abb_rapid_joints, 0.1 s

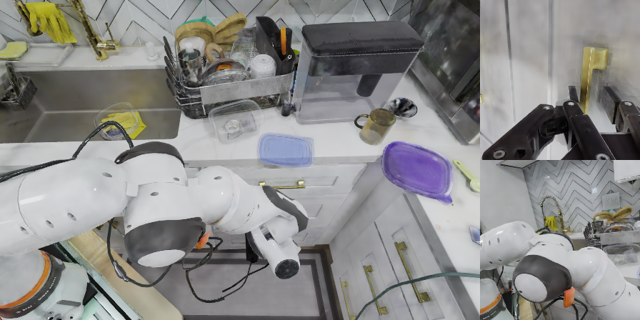R joints -40 76 3 -80 79 133 -59, 582 -280 -370, 58 48 -66, 50 42 75, 30. Camera 163 -448 569, 49 36 -79, 59 -81 0
MoveAbsJ [-40.5,75.7,3.4,-80.3,79.3,133.4,-59.4], vmax, fine, tool0;
g_MoveTo 30.3;

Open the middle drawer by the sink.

MoveAbsJ [-40.1,76.5,3.2,-78.9,79.9,134.3,-58.1], vmax, fine, tool0;
g_MoveTo 0.0;
